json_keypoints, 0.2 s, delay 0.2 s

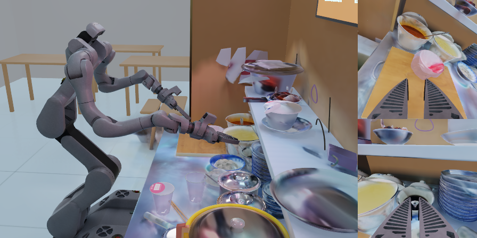R 756 -166 160, 90 27 -35, 29 -96 0, 16. L 486 246 122, 75 -26 -61, 4 -90 44, 41. Camera 656 -1757 849, -11 93 -34, 99 11 0
{"right": {"points": [649.0, -198.9, 202.7, 751.2, -148.7, 160.6, 761.7, -183.3, 160.4]}, "left": {"points": [396.2, 277.1, 194.9, 487.7, 218.7, 135.3, 485.1, 273.3, 108.9]}}

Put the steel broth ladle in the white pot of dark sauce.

{"right": {"points": [648.4, -198.6, 202.6, 744.9, -129.9, 160.3, 766.7, -201.7, 160.1]}, "left": {"points": [396.3, 277.4, 194.8, 487.7, 218.2, 135.6, 485.1, 274.2, 108.4]}}
